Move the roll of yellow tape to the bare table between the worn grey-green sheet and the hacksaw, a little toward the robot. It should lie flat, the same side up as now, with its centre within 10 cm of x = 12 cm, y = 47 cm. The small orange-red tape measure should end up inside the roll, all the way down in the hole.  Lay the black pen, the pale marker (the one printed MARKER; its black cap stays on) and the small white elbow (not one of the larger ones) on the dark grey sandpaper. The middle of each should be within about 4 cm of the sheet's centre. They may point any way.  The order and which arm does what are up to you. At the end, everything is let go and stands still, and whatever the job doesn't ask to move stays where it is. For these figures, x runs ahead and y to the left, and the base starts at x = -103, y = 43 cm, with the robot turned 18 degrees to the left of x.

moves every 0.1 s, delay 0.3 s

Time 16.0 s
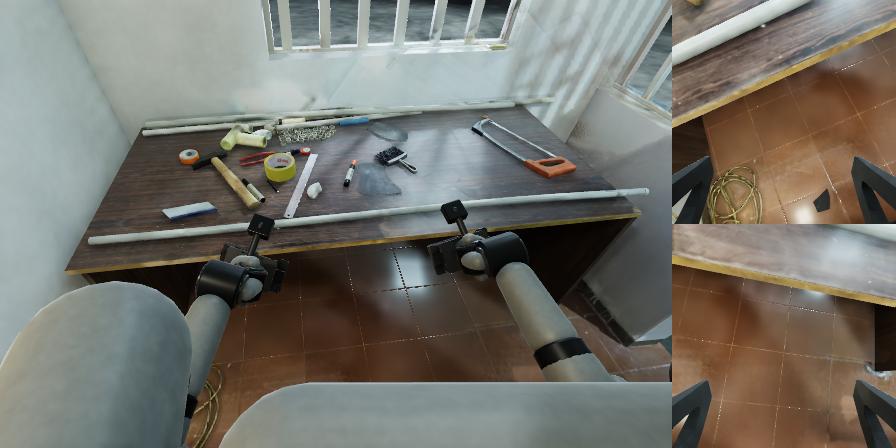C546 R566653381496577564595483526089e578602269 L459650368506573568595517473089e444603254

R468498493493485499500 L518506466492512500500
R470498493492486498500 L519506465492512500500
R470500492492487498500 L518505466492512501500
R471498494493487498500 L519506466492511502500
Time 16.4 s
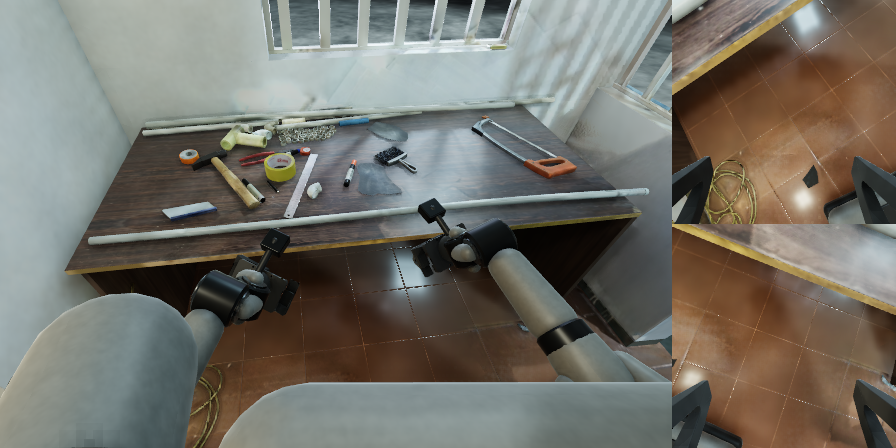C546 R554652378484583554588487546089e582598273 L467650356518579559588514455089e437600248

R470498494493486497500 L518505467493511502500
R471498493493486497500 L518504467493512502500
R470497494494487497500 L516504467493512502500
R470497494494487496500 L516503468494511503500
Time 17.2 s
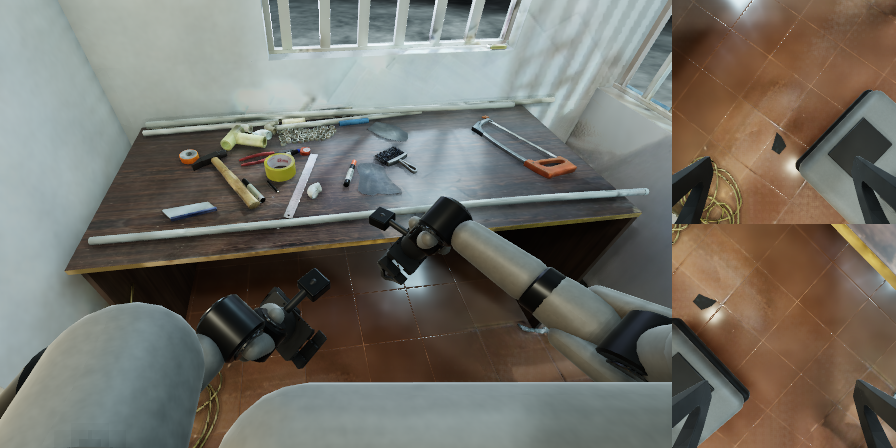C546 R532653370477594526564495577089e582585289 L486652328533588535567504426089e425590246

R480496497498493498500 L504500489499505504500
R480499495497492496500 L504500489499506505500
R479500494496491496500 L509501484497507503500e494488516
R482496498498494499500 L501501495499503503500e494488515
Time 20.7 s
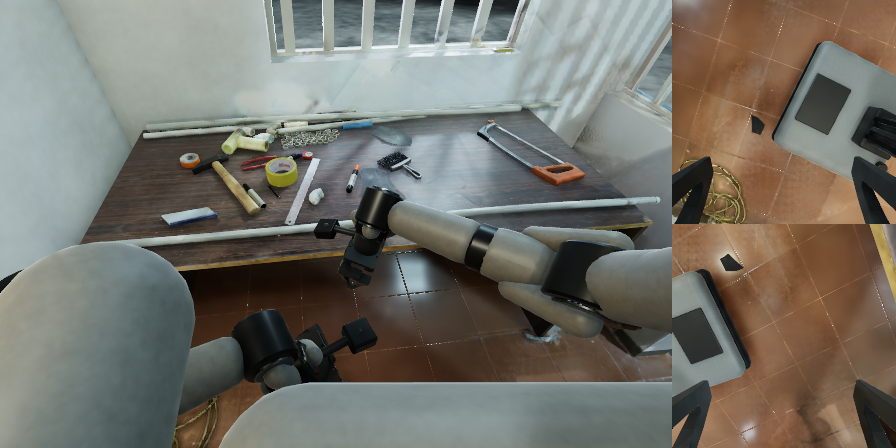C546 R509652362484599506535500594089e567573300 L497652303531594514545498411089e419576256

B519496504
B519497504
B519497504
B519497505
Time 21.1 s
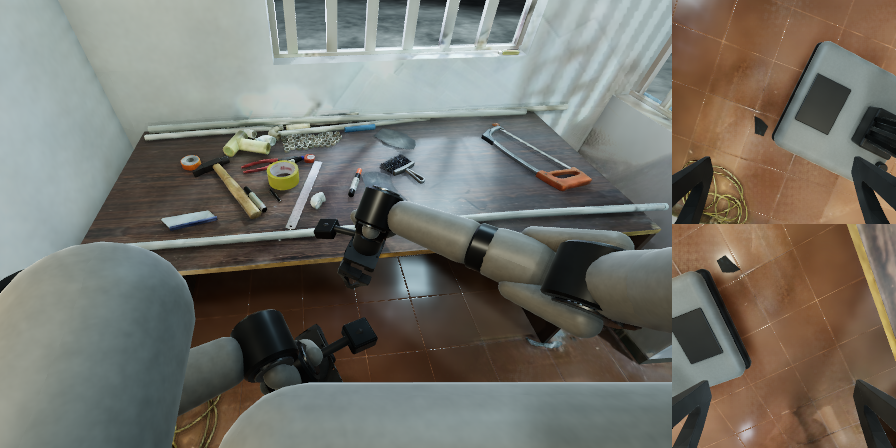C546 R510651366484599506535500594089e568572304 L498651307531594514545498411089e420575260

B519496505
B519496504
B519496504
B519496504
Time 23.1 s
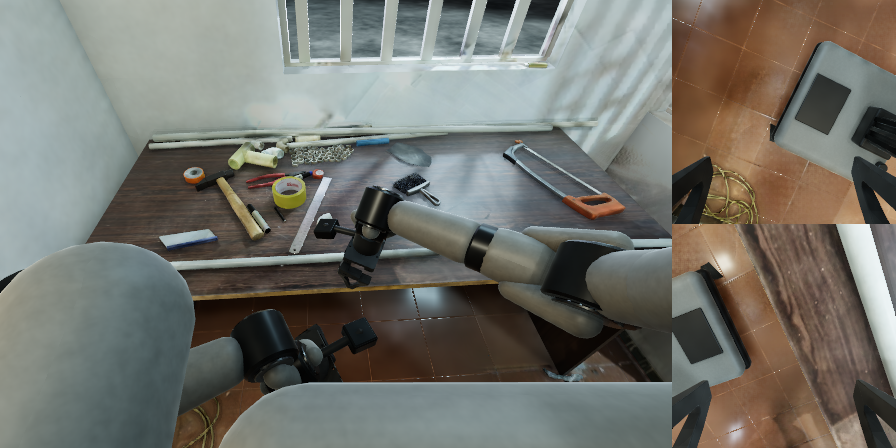C546 R512652363484599506534500594089e570573301 L500652304531594514545498411089e422577257

B519496504
B519496504
B519496504
B519496504
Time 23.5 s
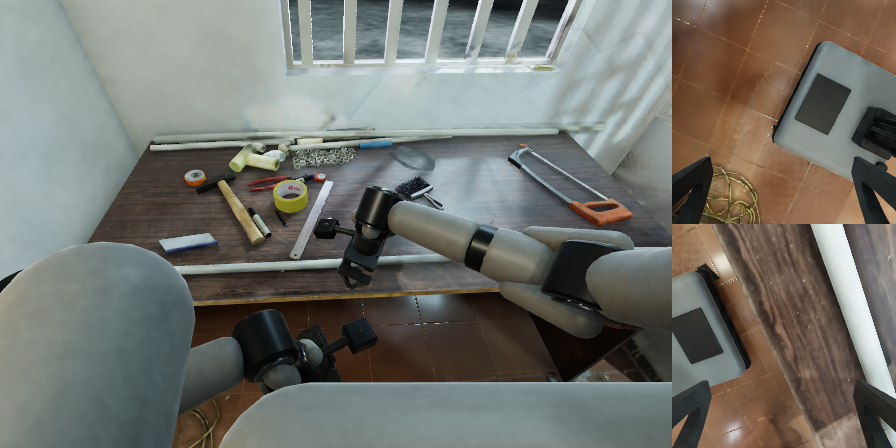C546 R511652362484599506535500594089e568573300 L498652303531594514544498410089e420576256

B519497504
B519497505
B519497505
B519496504
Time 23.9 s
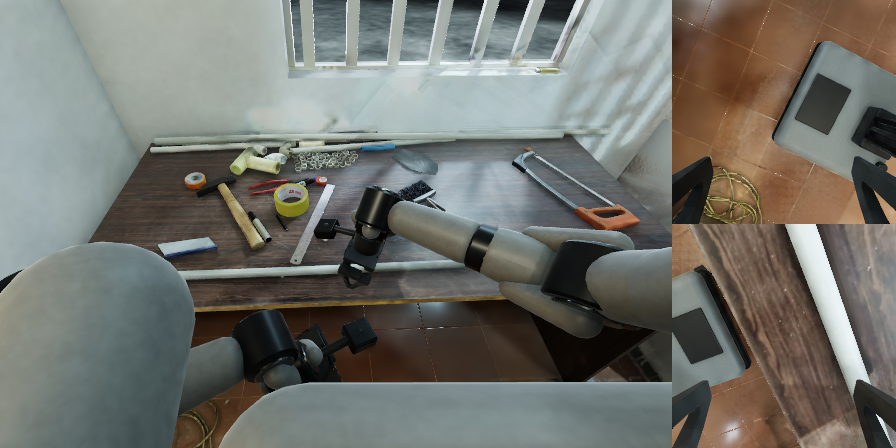C546 R511652363484599506535500594089e568573301 L499652304531594514544498410089e420576257

B519496504
B519496504
B519496505
B519496505
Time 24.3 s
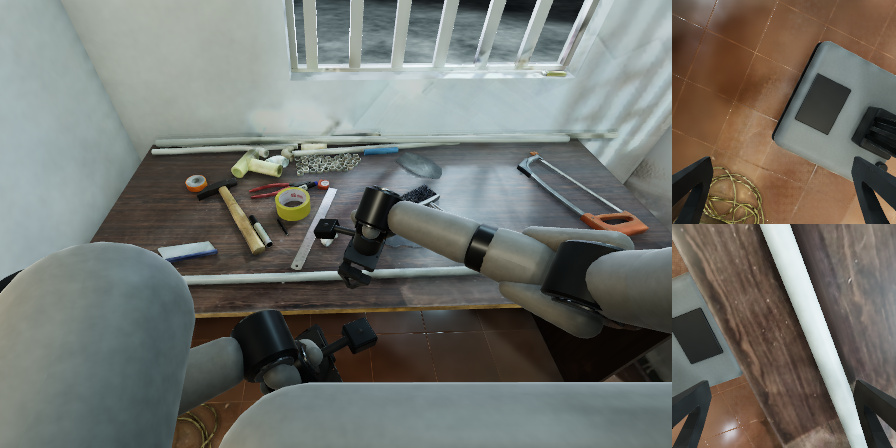C546 R513649362484599506535500594089e570570300 L500649304531594514544498410089e422574257

B519496505
B519496504
B519496504
B519496504
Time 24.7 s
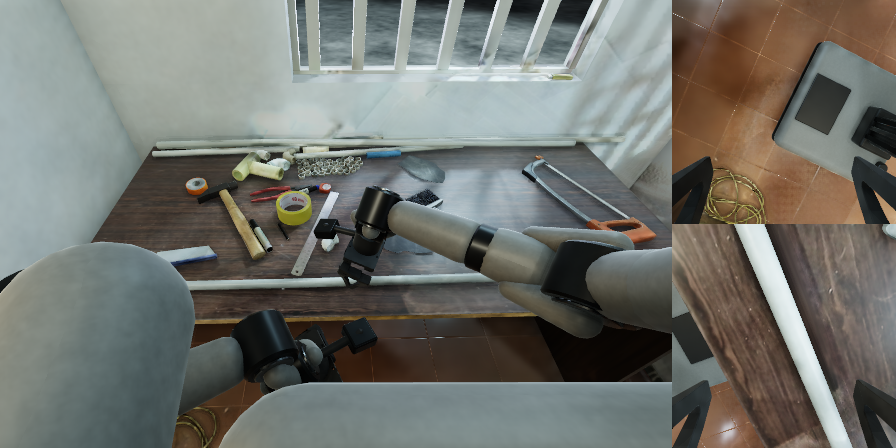C546 R510654361484599506534500594089e568574300 L498653302531594514545498411089e420578254

B519496504
B519496504
B519496505
B519497505
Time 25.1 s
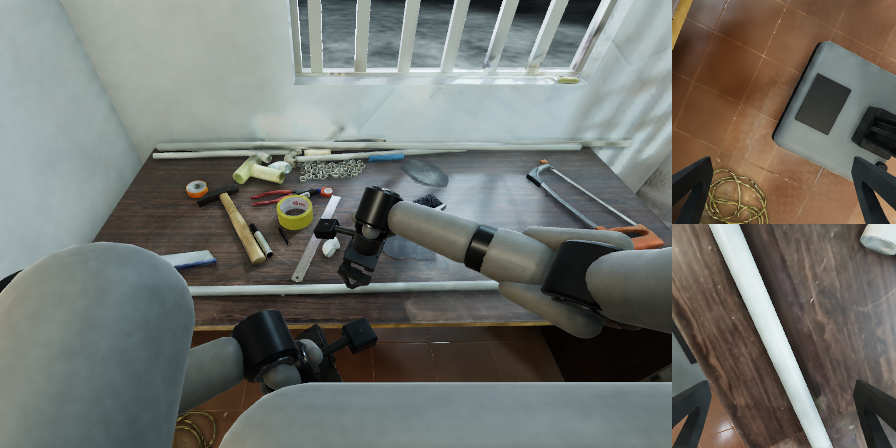C546 R508657361484599506535500594089e566578299 L496657302531594514544498410089e417582255

B519497504
B519497504
B519496504
B519496504
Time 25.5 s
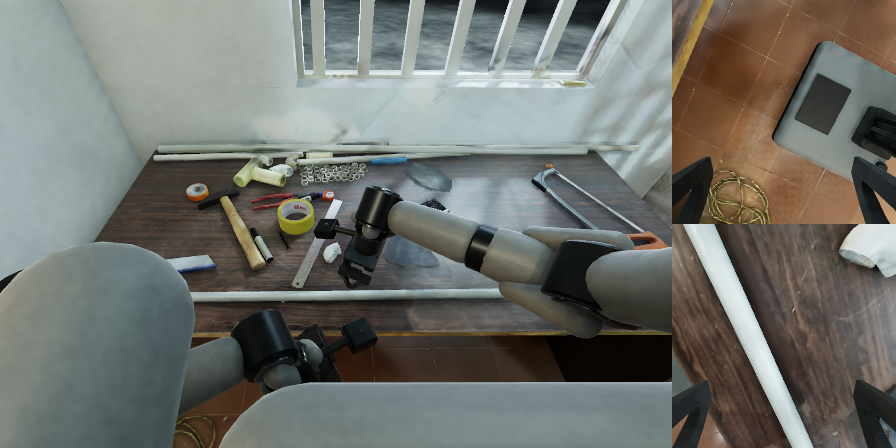C545 R508654361484599506535500594089e565575300 L495654303531594514544498410089e417578256

B519496505
B519496505
B519497504
B519497504
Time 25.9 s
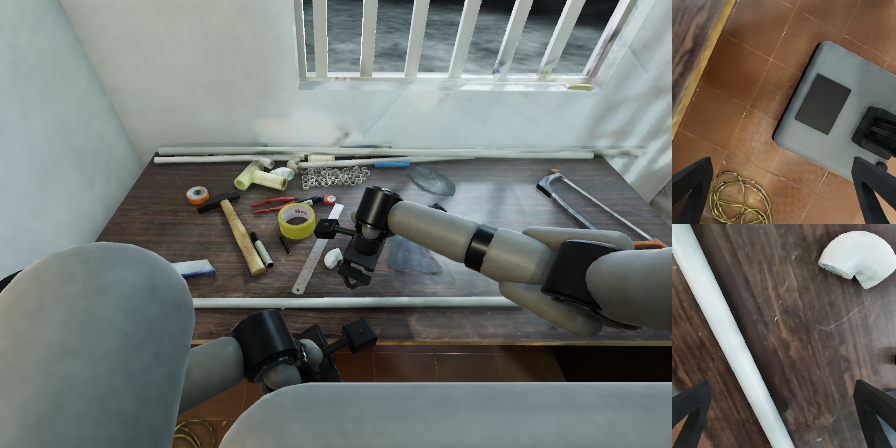C546 R513652361484599506535500594089e570573299 L500652302531594514545498410089e422576255

B519497504
B519497504
B519497505
B519497505
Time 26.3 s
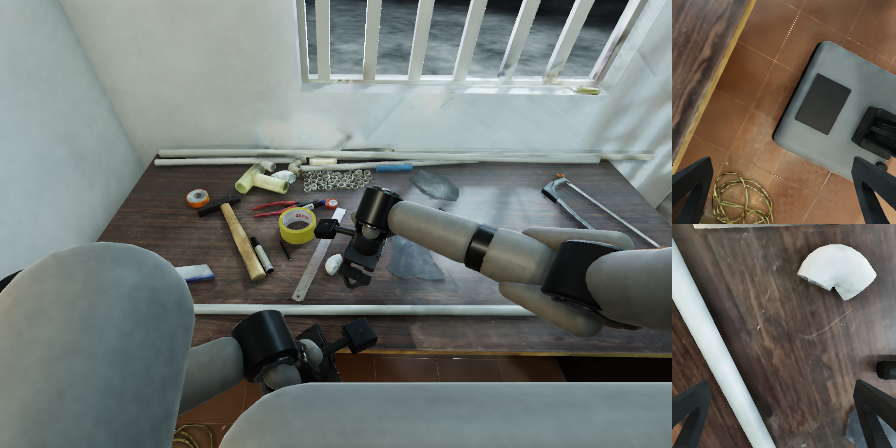C545 R513651362484599506535500594089e570572301 L500651304531594514544498410089e422575257

B519497504
B519497504
B519497504
B519497504
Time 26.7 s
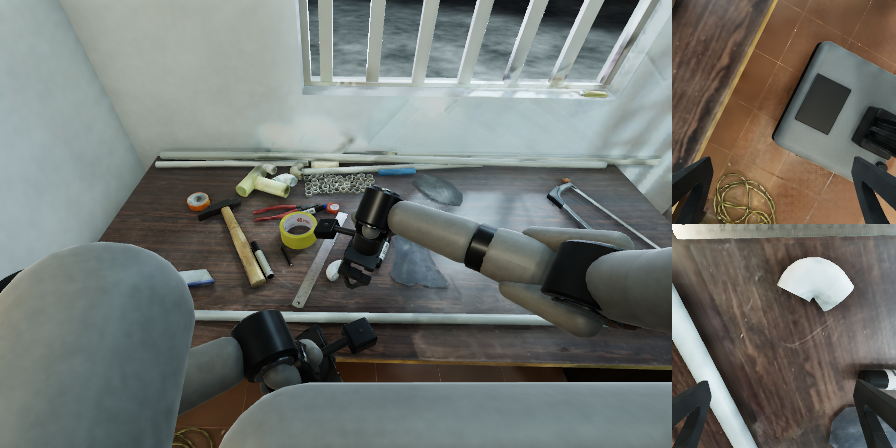C546 R510654362484599506535500594089e568575301 L498654304531594514545498411089e419578256

B519497504
B519497505
B519497505
B519497505
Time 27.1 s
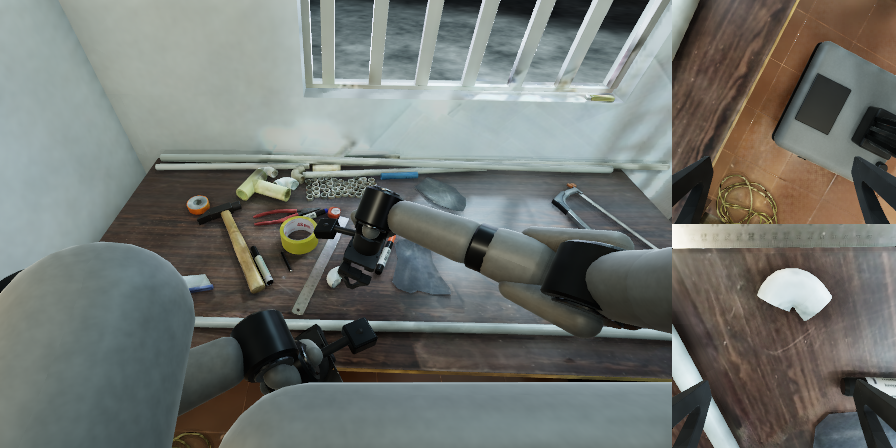C546 R515656362484599506534500594089e573576300 L503655303531594514545498411089e425580255

B519497504
B519498504
B519498504
B519498504
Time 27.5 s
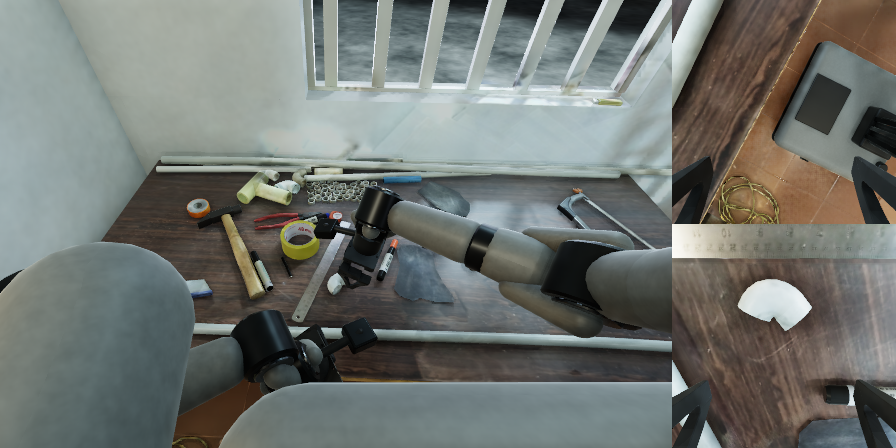C546 R505653359484599506535500594089e563574297 L493653301531594514545498410089e414577253

B519498505
B519498505
B519498504
B520499504
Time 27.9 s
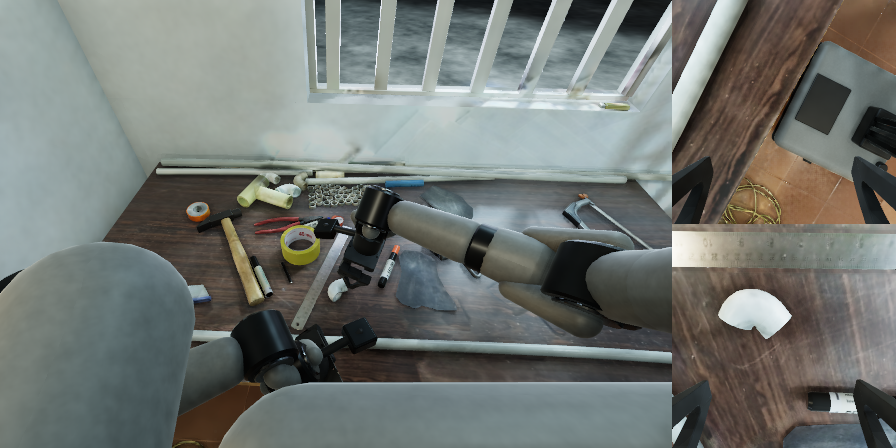C546 R509654362484599506535500594089e567575300 L497654303531594514545498410089e419579256

B520499504
B520499504
B519498505
B519498505
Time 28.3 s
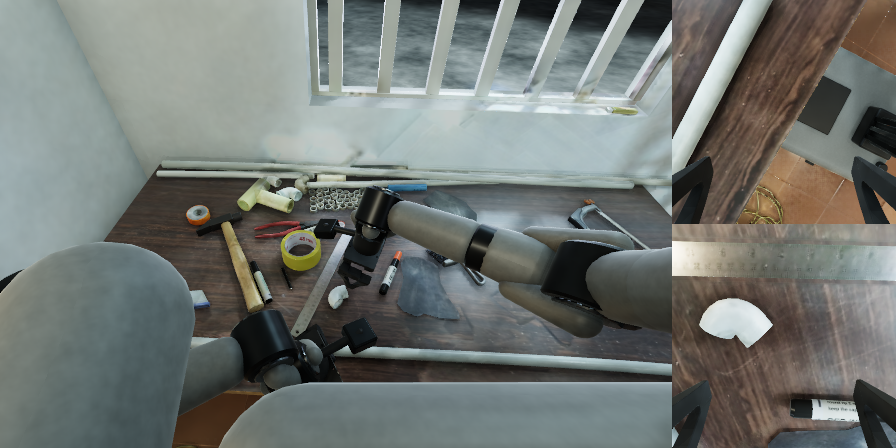C546 R510652363484599506536500593089e566573300 L496652304532594514543498410089e417576258

B519498504
B519499504
B519499504
B519499504
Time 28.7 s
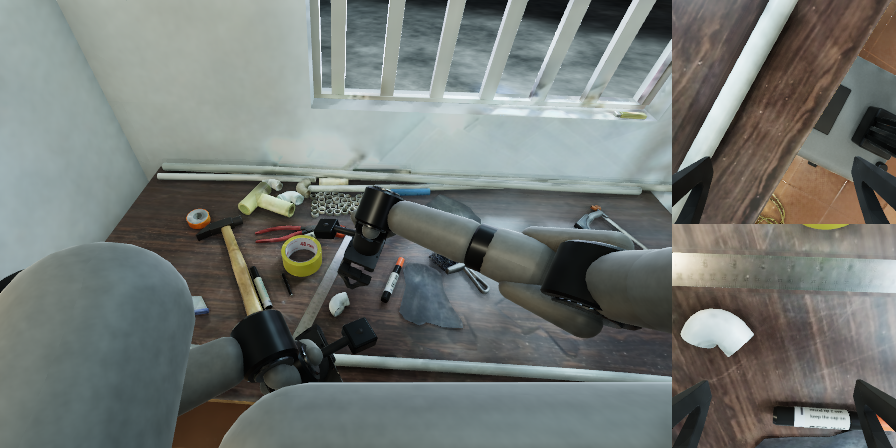C546 R511655362484599506535500594089e569575300 L499654303531594514545498411089e421579256

B519498505
B520498505
B520498504
B520499504
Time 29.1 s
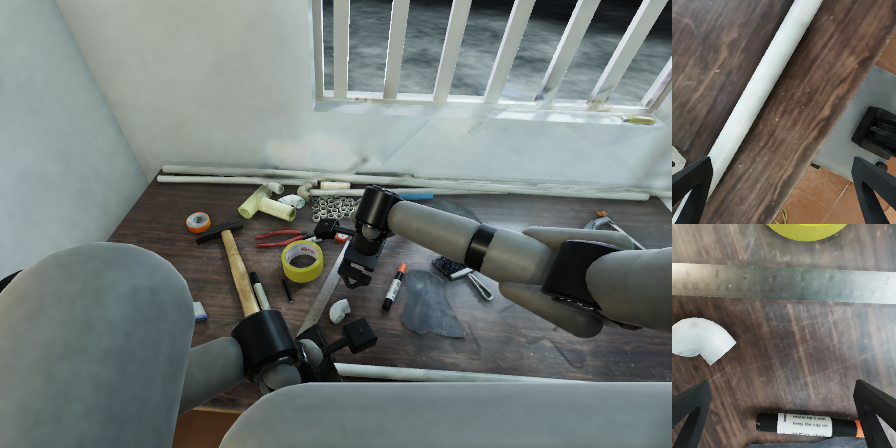C546 R512655360484599506534500594089e570575299 L500654302531594514545498411089e422579254

B519499504
B519499504
B519498505
B519498505
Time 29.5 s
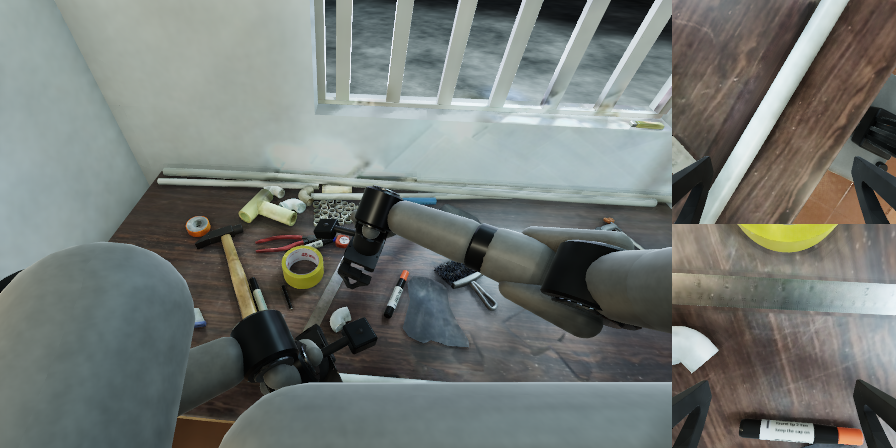C546 R510654362484599506535500594089e567575300 L497654303531594514544498410089e419578257

B520498504
B520499504
B520499504
B519499504
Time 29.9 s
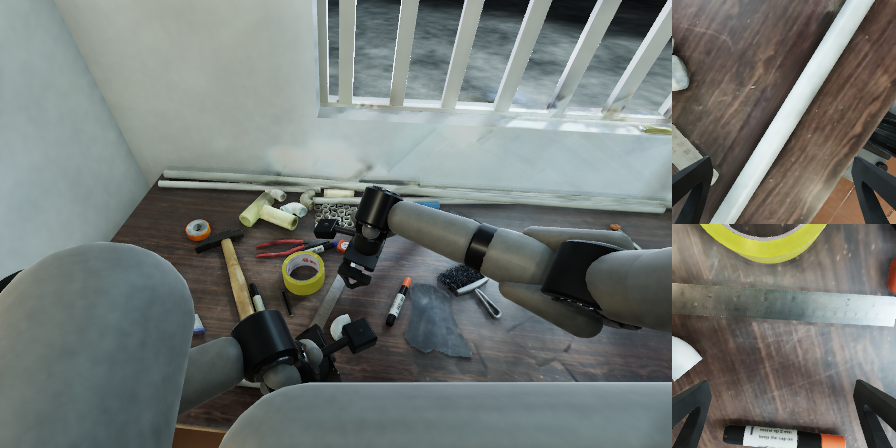C545 R510648366484599506534500594089e568569305 L498647308531594514545498411089e420572260

B519498505
B519498505
B519498504
B519499504
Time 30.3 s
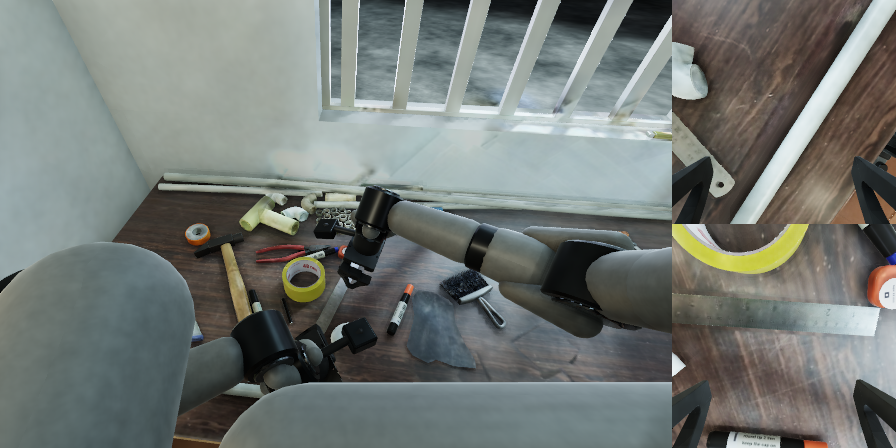C546 R507651362484599506534500594089e565572301 L495651304531594514545498411089e417575256

B519499504
B519499504
B520498505
B520498505
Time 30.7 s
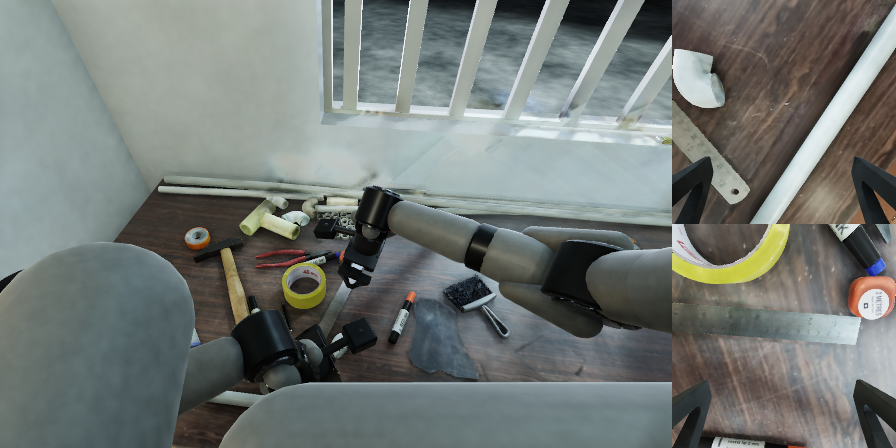C548 R510657360484599506534500594089e568578299 L498657302531594514546498411089e420581254

B520498504
B520498504
B519499504
B519499504
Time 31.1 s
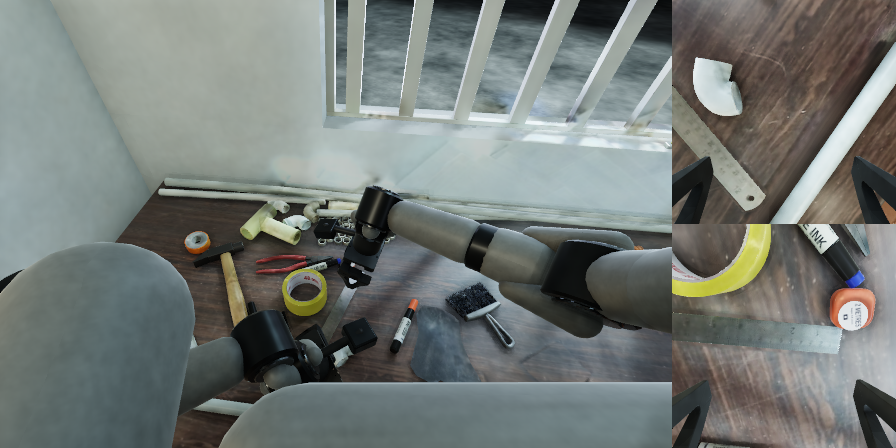C546 R511654362484599506535500594089e569574300 L499653303531594514544498410089e420578256

B519499505
B519498505
B519498504
B515499503
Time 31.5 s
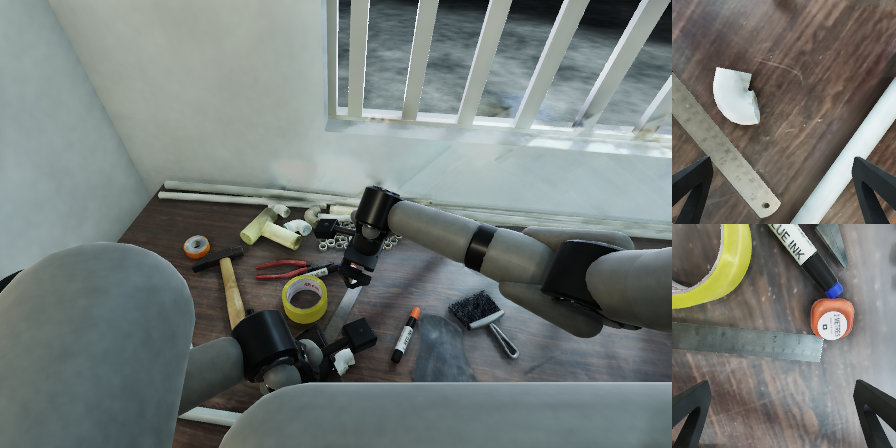C546 R514654358484599506534500594089e572575297 L502654299531594514545498411089e424578251

B510500502
B505500501
hold
hold
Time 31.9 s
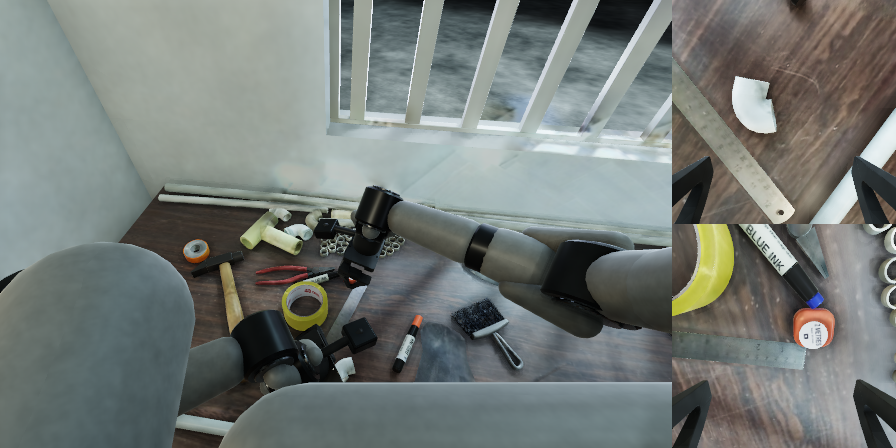C546 R510655361484599506535500594089e567575299 L497654302531594514544498410089e419579255

hold
R500510510500500500477 L502509510500502500480
R500519519500500500477 L505518521500504500480
R498513513500500500488 L504513518500503500489
R493512506 L508511513500503499500
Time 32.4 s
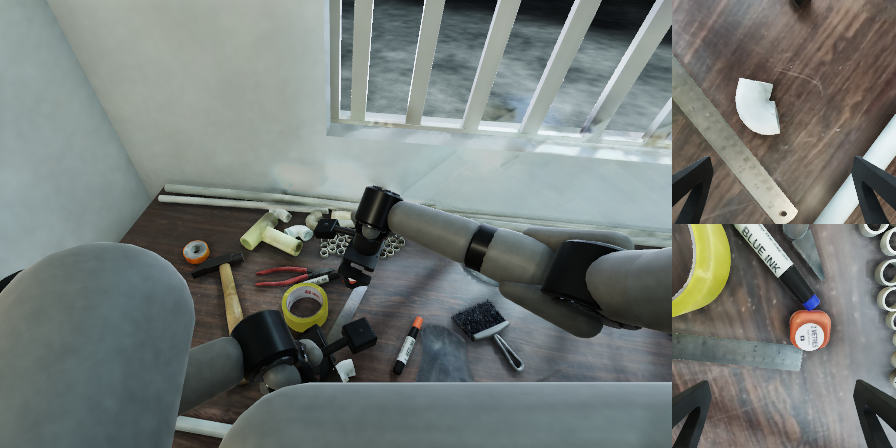C546 R510655361484599506535500594084e566575299 L497655303531594514544499410084e419579256

R491516506 L509516509500504499500e509503514
R495520506 L507519510500503500500e509504513
R496513500 L504508507
R495510498 L506506504
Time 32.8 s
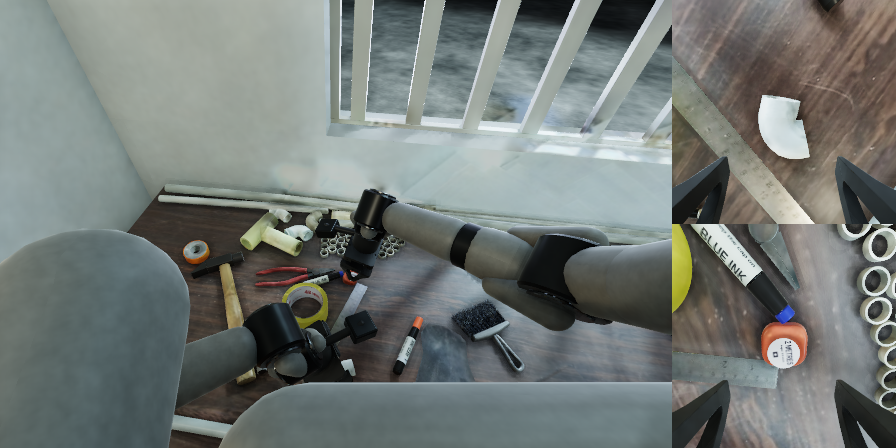C546 R510661367485599507535499594065e560575300 L498661309531594513541499409068e422581260

R494509500 L505509502
R495511499 L505511501
R497511498 L504509500
R497509499 L505508499
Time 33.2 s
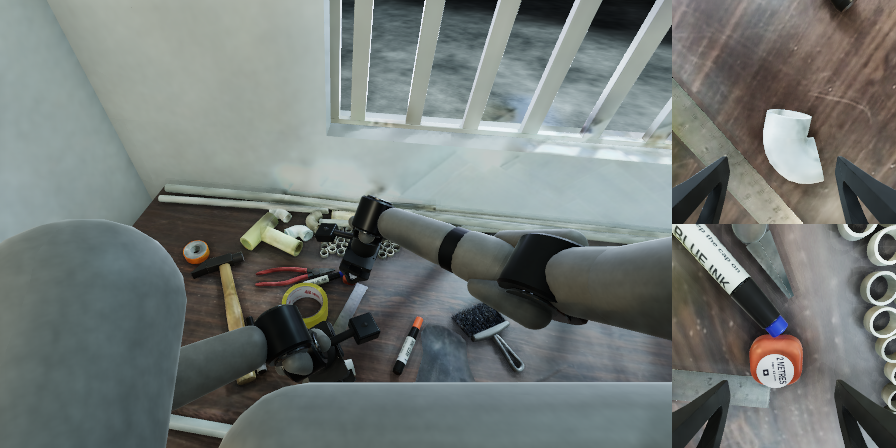C546 R509666368485599506535499594065e556576301 L500666312531594513539500408068e424582263

R497508500 L505508498
R496508500 L505509497
R496508499 L505509497
R497505499 L504506496
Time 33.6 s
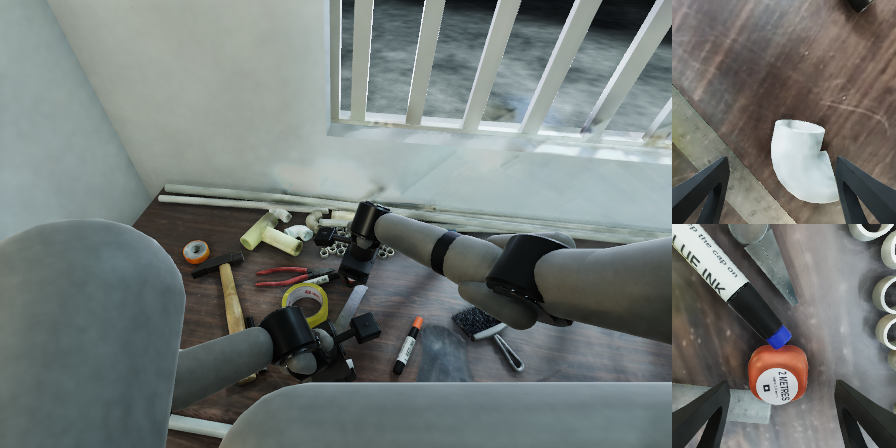C546 R509670368485599506535500594065e553576301 L500669314531594514539501408068e426584264

R498503499 L503503496
L502501496
L502501496
L502501496
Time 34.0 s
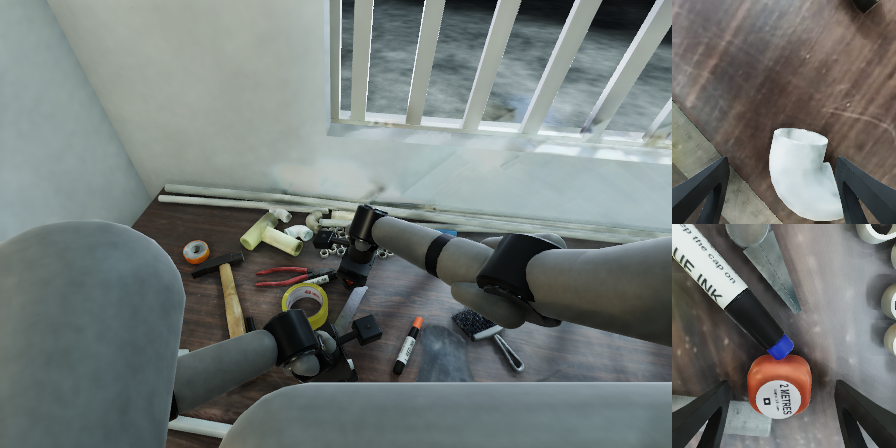C546 R508672368484599506535500594065e550576301 L501671314531594514539501408068e428586264

L501502496
L501501497
hold
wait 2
R500500500499500500460 L500501499500501500460
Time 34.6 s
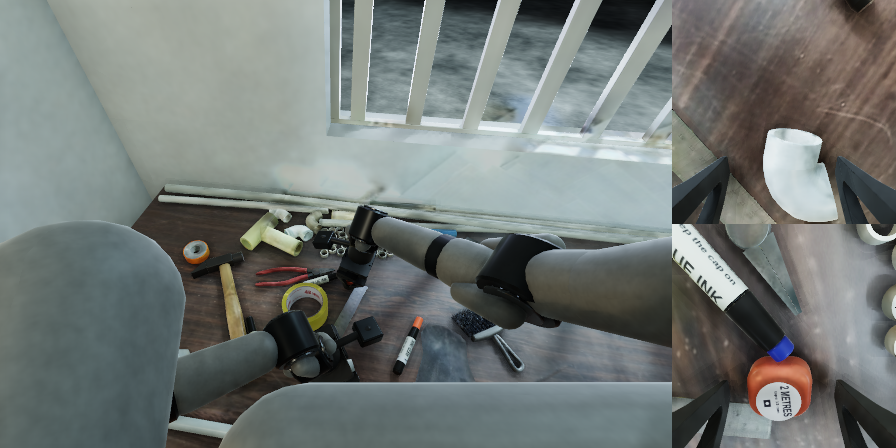C546 R508672368484599506535500594065e550577301 L502671313531594513539500408068e428586264

R500500500499500500460 L500501500500500500460
R499499500500500500460 L500500501500500500460
R499499500500499500464 L499500502500500500465
R500499500500500500465 L499500501500500500468
R500500500499500500465 L500500500500500500468
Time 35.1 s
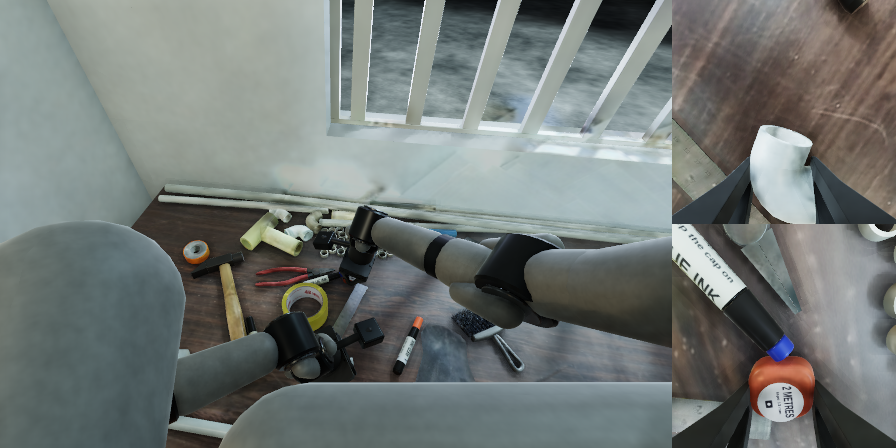C546 R508672368485599506535500594036e550577301 L502672312532594513538499408034e428586264

L500500500500500500468
R501486499 L500485501
R500471500 L500471501
R501461504 L500462502
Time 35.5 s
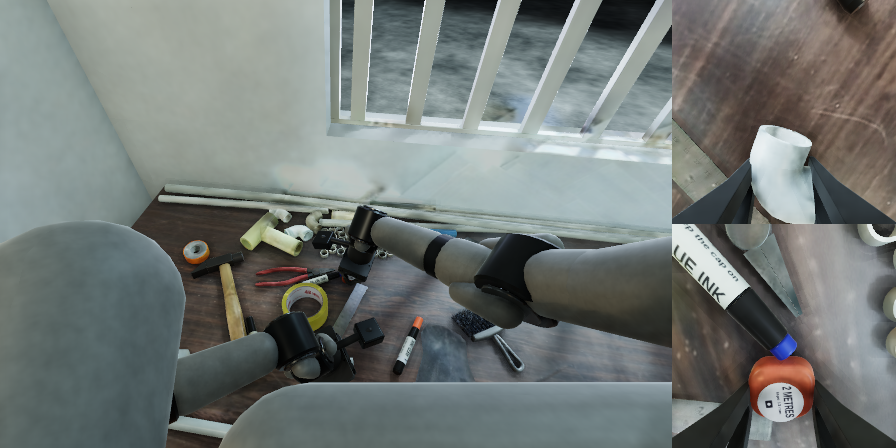C546 R508672368484599506535500594036e550576301 L502672312532594513538499408033e427585264

R506462505 L497463501
R506478503 L496479500
R504493501 L496493504
R503501499 L495501502
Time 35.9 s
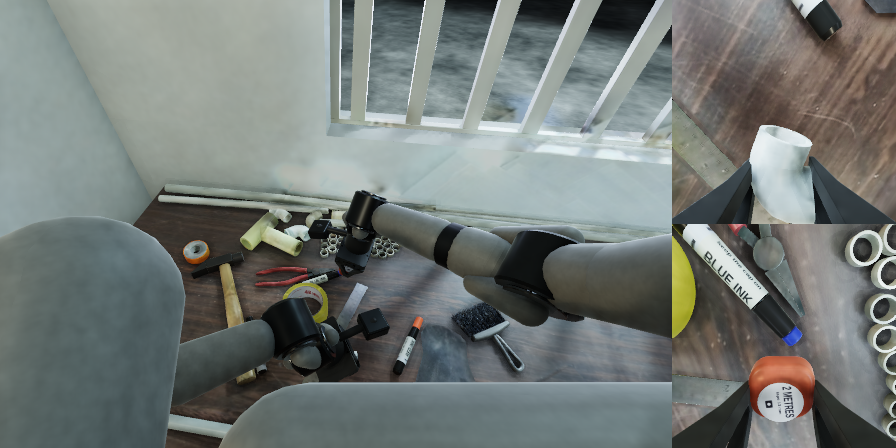C546 R506661368483598505534501594036e555575301 L504661311534594511537497407033e425583264

R503502499 L496501501
L497501501
L498500501
L498500501
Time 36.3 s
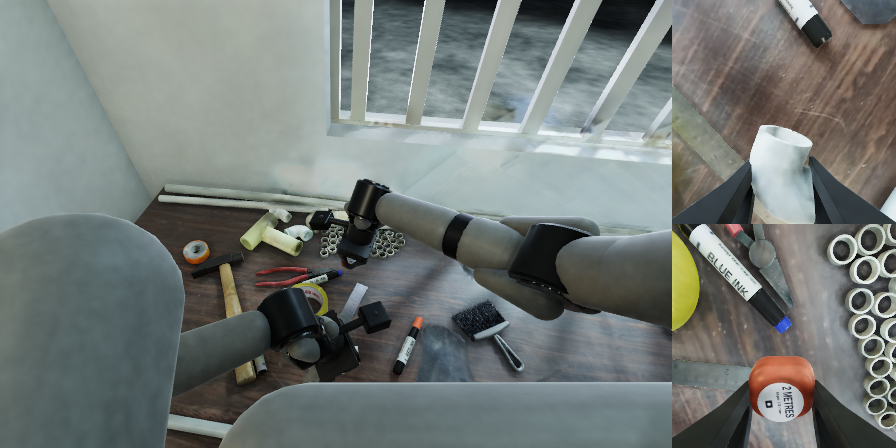C546 R507657369484598506534500594036e558573302 L504657312534593511537498407033e424581265

hold
hold
hold
hold
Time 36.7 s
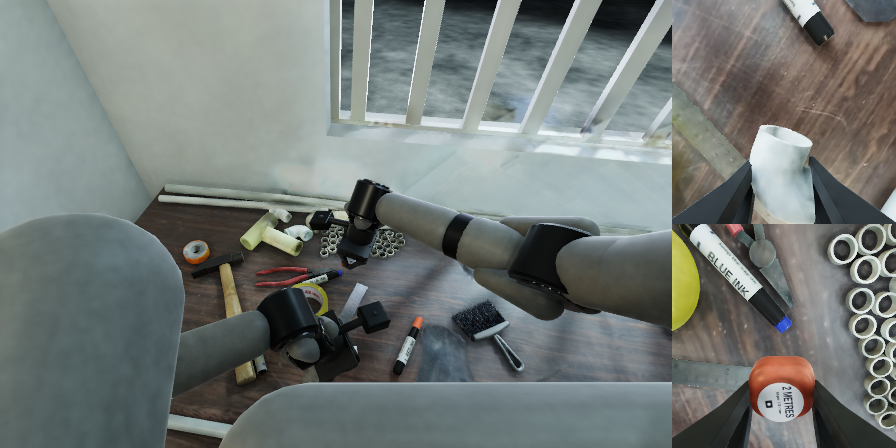C546 R507657369484598506534500594036e559573302 L503657312533594512537498407032e424581265

hold
R514500496500502500490 L506500500500505500490
R528500492500505500490 L511500500500510500490
R540502491501506499490 L516500500500513500490
R543505490500506498490 L520497502501513498490
R540503490500506499490 L519497503501513498490
R537501491501506499490 L518498502500514499490
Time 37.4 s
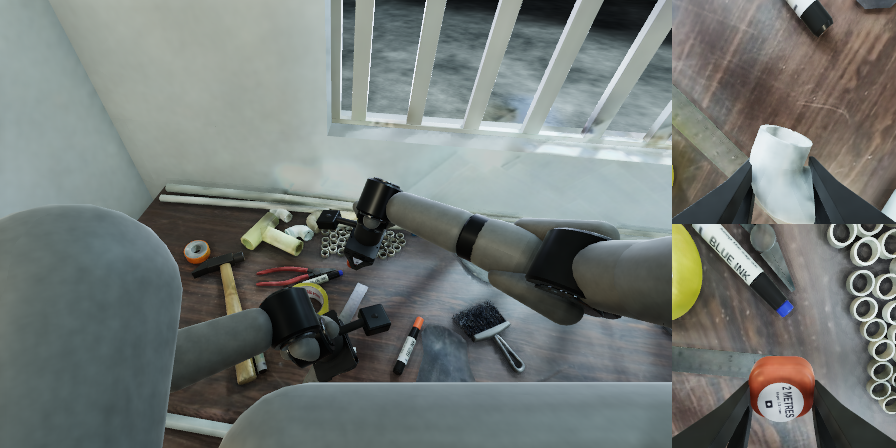C546 R513656367483598506538501593036e565574300 L503658312531595509531499405032e424579268

R538501492502506499490 L518498501500514499490
R539502490501506499490 L519497501501514499490
R539502490500506500490 L518498501501514499490
R538502491501506499490 L518499500500514499490
